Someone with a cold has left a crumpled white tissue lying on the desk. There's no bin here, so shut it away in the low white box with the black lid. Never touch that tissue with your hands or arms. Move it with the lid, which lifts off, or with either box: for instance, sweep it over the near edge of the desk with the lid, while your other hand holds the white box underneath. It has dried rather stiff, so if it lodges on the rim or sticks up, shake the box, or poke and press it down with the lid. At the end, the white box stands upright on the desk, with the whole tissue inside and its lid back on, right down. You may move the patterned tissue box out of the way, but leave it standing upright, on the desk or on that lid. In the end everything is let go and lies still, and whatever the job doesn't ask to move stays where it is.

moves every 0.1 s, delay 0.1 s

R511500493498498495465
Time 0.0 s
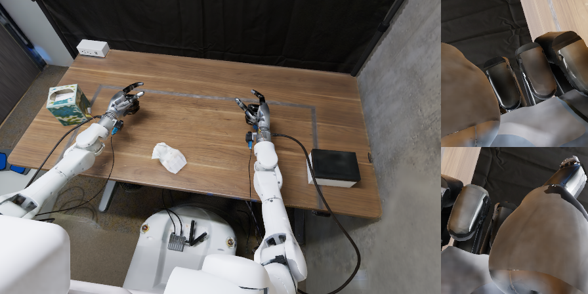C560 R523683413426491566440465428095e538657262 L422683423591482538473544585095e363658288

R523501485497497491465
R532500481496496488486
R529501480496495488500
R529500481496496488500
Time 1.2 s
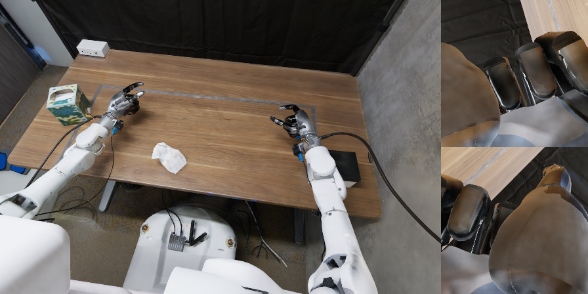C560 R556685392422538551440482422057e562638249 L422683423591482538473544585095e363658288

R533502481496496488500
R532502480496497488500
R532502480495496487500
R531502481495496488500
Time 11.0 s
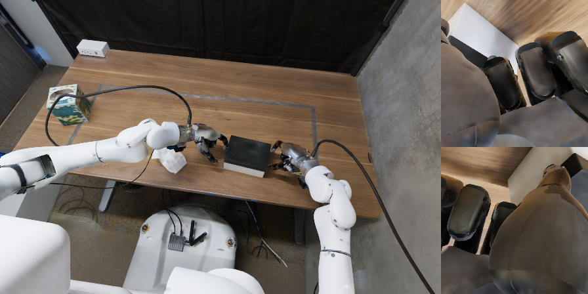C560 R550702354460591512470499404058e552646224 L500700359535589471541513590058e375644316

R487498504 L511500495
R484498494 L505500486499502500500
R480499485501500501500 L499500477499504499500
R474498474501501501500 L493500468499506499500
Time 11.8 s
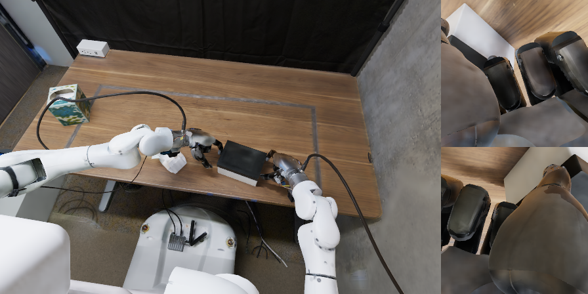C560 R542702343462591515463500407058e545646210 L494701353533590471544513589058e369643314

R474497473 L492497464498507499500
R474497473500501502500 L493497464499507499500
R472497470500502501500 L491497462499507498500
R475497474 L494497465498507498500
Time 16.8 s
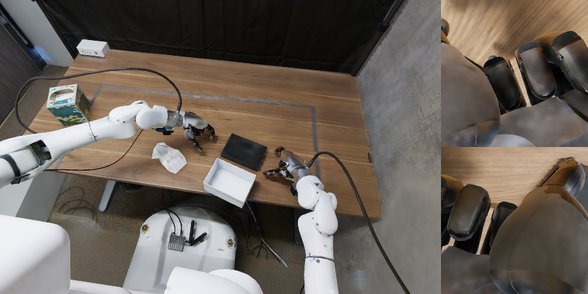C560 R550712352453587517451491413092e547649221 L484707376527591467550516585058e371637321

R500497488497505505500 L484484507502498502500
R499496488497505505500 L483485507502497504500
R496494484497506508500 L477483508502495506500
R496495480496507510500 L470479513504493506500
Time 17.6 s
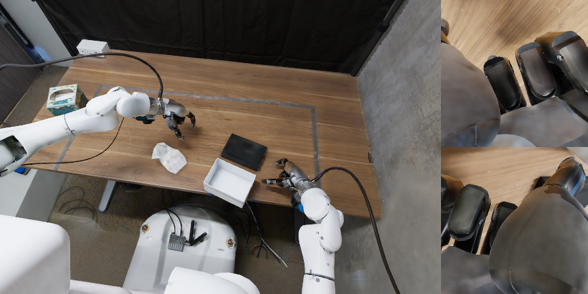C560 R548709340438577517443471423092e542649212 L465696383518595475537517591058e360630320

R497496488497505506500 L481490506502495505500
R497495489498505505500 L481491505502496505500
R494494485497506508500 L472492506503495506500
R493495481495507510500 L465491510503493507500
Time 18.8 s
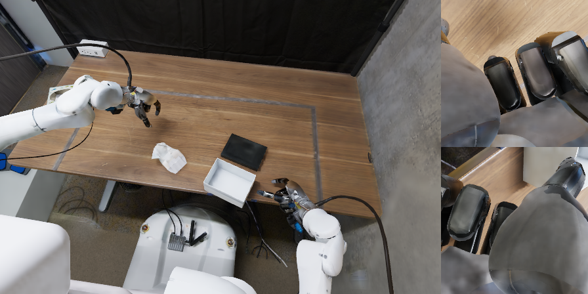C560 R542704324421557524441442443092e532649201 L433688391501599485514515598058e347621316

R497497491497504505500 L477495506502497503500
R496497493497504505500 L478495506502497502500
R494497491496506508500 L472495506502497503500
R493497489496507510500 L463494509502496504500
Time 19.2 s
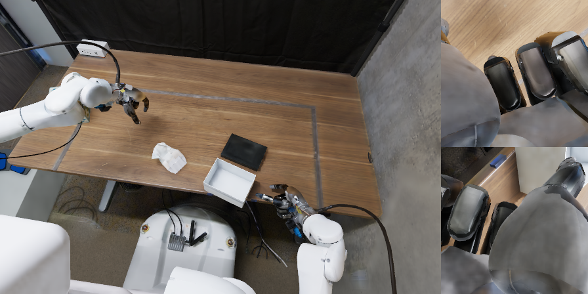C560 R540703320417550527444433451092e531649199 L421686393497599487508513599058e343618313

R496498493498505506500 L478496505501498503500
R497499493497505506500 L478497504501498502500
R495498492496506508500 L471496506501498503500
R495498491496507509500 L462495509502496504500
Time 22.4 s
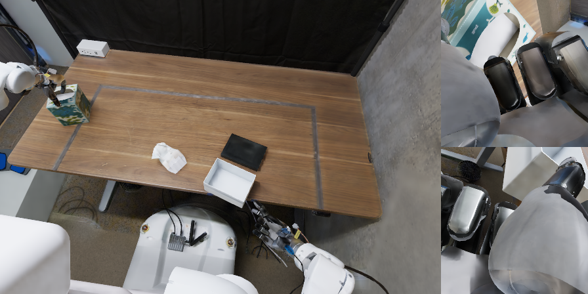C560 R530707309423500564497400497092e518656203 L343678409472596494480500598058e327604295

R502505496498502502500 L492504500
R501504497498502502500 L493504501500498501500
R500502499 L494502501e501507499
R501502498 L497502500e501507498
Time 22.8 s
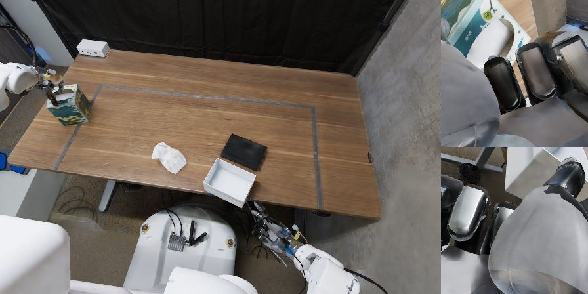C560 R530708308424499566500400499092e520655202 L341679409470595493478500598058e327605295

R500502498
hold
hold
hold
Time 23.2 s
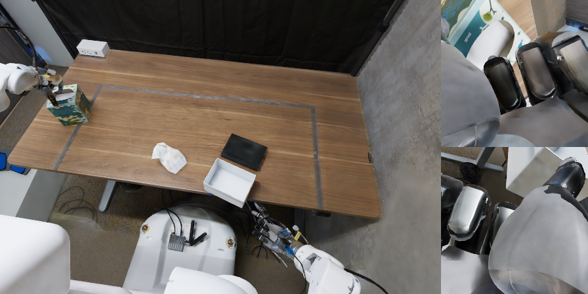C560 R530709308425500566500400500092e521654202 L340679409470595493478500598058e328606295

hold
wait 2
R493500505 L499508501
R487499509 L497515501
R489499507 L498513500
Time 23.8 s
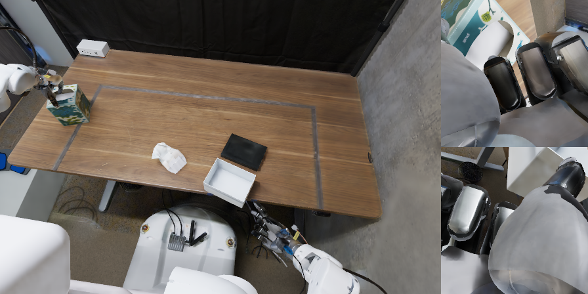C560 R529709309425500566500400501092e520654202 L340680409470595494478500598058e328607295

R491499507 L498513499
R491499508 L499512500
R490497510 L499514499
R493498508 L499511499e502512498
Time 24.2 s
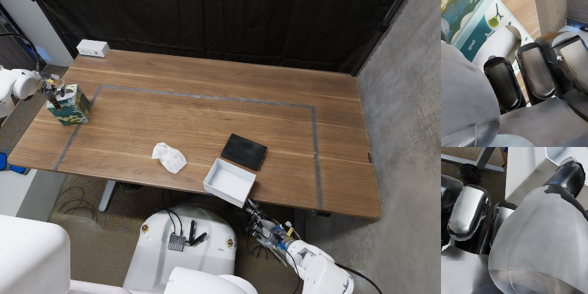C560 R525709311425500566500400501092e520655202 L339685409470595493478500598058e328609295

R494499506 L499509500e502513497
R494499506e505496496 L500508500
R493498507e507495495 L498506500
R496502504 L499507500
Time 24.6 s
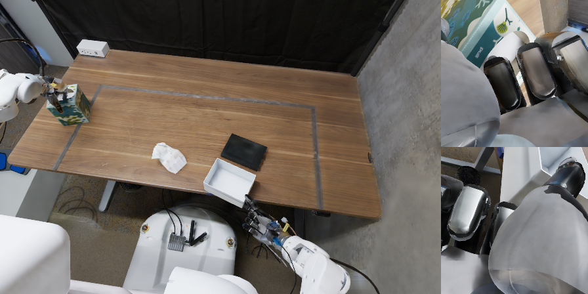C560 R522708314425500566501400500092e520655203 L339689409470595493478500598058e329613295

R496502503 L500505500
R498500503 L500503500
R499499502e504496496 Le501506498
Re505496495 Le501505498
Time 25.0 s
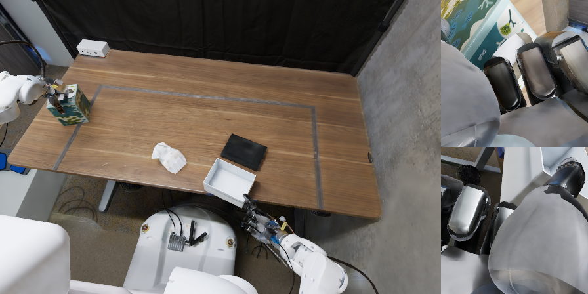C560 R521708315425500566500400500092e521655202 L339690409470595493478500598058e330614295

hold
hold
hold
hold
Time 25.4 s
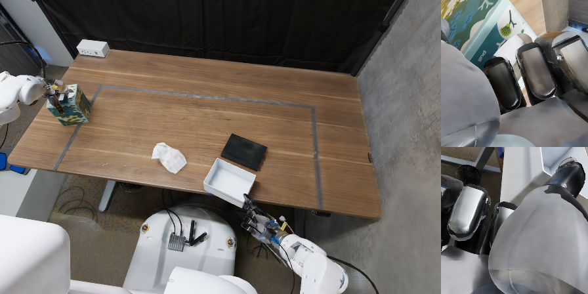C560 R521709315425500566500400500092e522654202 L339691409470595493478500598058e330615295

hold
hold
hold
hold
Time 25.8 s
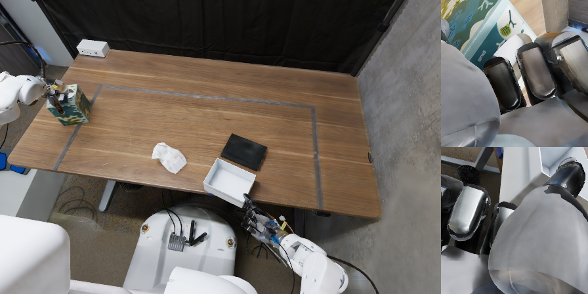C560 R521709315425500566500400500092e522654202 L339690409470595493478500598058e330615295

R500500500500501500460 L500500500500500500460
R500500500500501500460 L500500500500500500460
R500499500500500500460 L500500500500500500465
R500499500500500500460 L500500500500500500484
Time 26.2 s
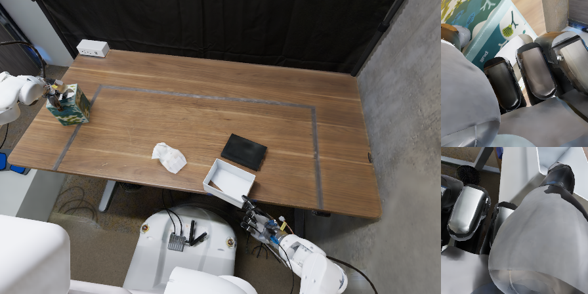C560 R521709315425500566500400500071e522654201 L339691409470595493478500598015e330615295

R500500500500500500460 L500500500500500500491
R500500500500500500460 L500500500500500500491
L500500500500500500491
R499494499 L501498500500506500491
R498489498500499500490 L503496500500511500491
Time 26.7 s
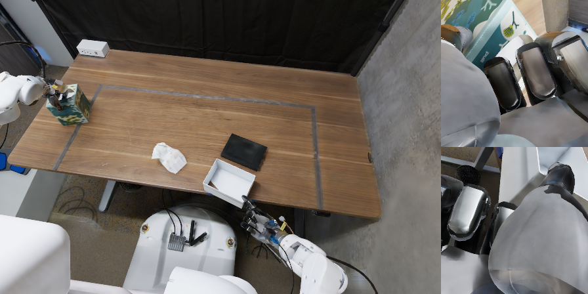C560 R521709315425500566500400501071e522653201 L340691409470595494479500598013e329614294

R494490491501495500490e517485486 L507494499500516501491
R490493485502493500490e528475479 L512493499501519501491
R483501473500490500490 L519495497501520500491
R477503467499488501490 L524497496500520500491e498499494
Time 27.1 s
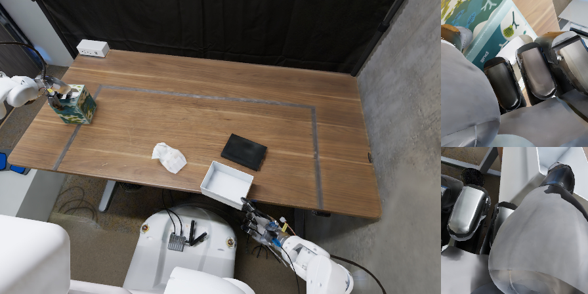C560 R519706310420500561499400499071e529647197 L343689409469595501502500600013e327610292

R476500468499487501490e529466482 L531498496500520500491e500506497
R476500468499487501490e529465485 L533498497500520499491
R484501479500492501490 L519497500501512499491
R482506485500494501490 L521497500501511500491
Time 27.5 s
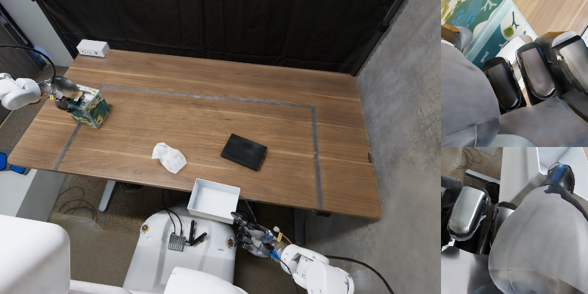C560 R511706299411501547499400500071e538636190 L355689407470595509529500596013e327610291

R478508488500494500490 L529499498500515500491
R479506489500495501490 L528499497500513499491e505515503
R478509496e501499500 L526499498500512500491e506517503
R476515502e498505503 L529498499501513500491
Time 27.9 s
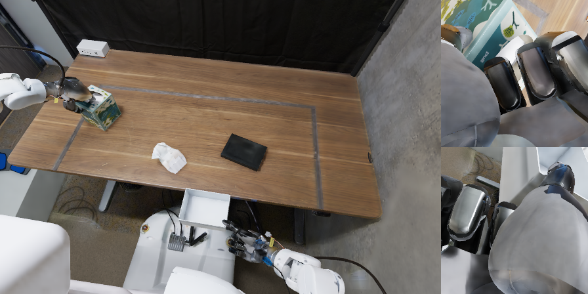C560 R504709294409501541499400500071e539634189 L365689405472595514546501589013e328613293

R476515502 L529496500501512499491
R476516503 L530497499500513499491
R476517505 L533499498500515500491
R476515504 L533499498500513499491e510513511
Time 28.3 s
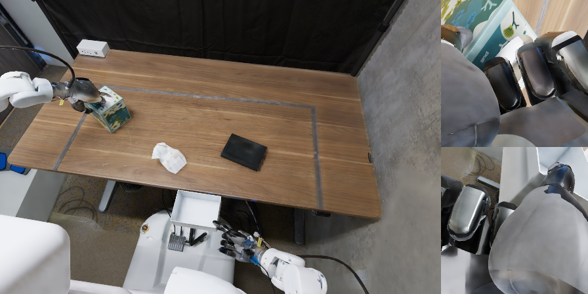C560 R496716295408501540499400500071e537637190 L377689405475595519562501579013e331617296

R476515504 L533499498500513499491e511513511
R476517505 L534497498501514499491
R477516504 L533495499501513499491
R475514505 L534497498500513500491
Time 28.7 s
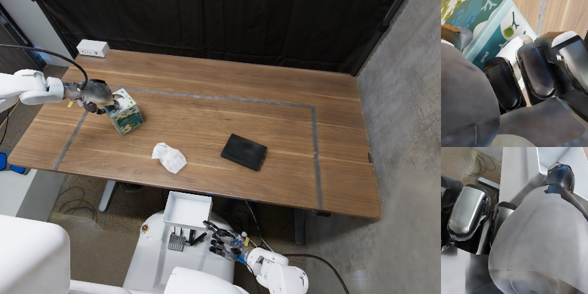C560 R487723296408501540499400500071e533641192 L390689403479595524576500565013e335621301

R474514506 L536498498500514500491
R475511506 L534497498500514499491
R475507507 L533497497500514499491
R473505509 L534498497500514500491
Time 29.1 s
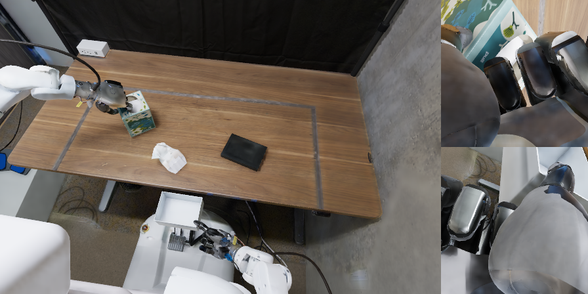C560 R479728298408501540499400500070e529645194 L403689402484595527587500549013e341623308

R475503509 L533497497500513500491
R476501509 L533497497500514499491
R477500510 L534497497500515500491
R479498508 L532497496500513499491
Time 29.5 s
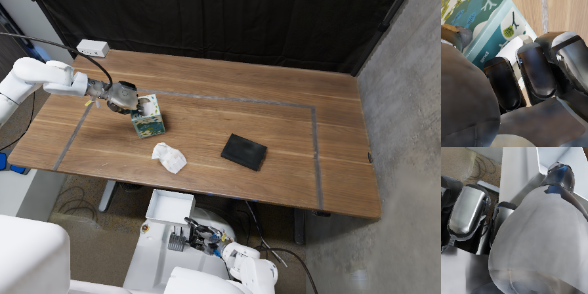C560 R470730302409501540499400500070e525649196 L416689401489595530595501531013e347623315

R483498507 L532498496500514499491
R486498508 L532500495500515500491e519486522
R488498507 L530498495499513500491e515485519
R493498504 L525500496500512500491
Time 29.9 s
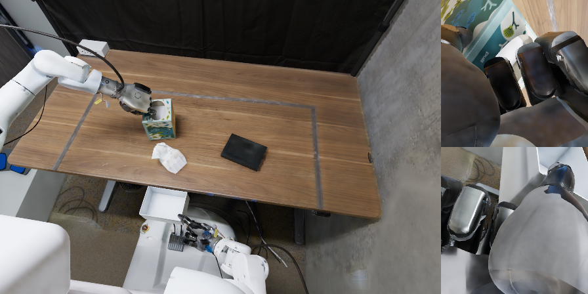C560 R464730304409501540499400500070e522651198 L429688399496595531599500512013e355621322

R497499501 L521502495500511500491
L522502493499510500491
R498499501 L518500496499508500491e511487512
R498499501 L512500498500505500491e505487509
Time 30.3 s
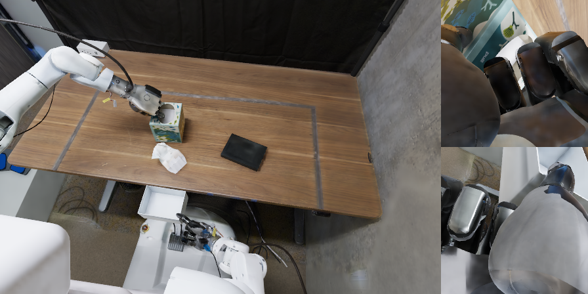C560 R463730305408501540499400500070e521652198 L437689397501595531600500497013e360618327

L507501499501504501491
L506503498500504501491
L509501497500504500491
L509500497500504499491
